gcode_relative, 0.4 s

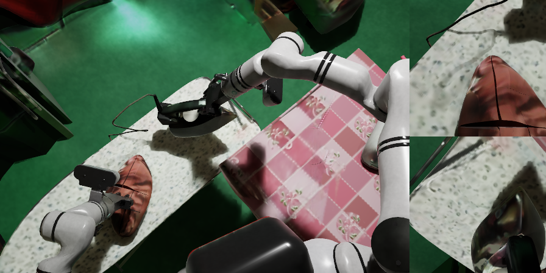R 458 -121 210, 24 42 -87, -88 48 -1, 26. L 342 183 93, 26 -21 -94, -61 -79 1, 22. Camera 119 26 1038, 29 -13 -95, -41 -91 0

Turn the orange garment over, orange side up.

T1 G91 G1 X0.0 Y0.0 Z0.0 A0.0 B0.0 C0.0 S0.0
T2 G91 G1 X6.4 Y-5.6 Z24.5 A1.8 B2.1 C-0.2 S0.0
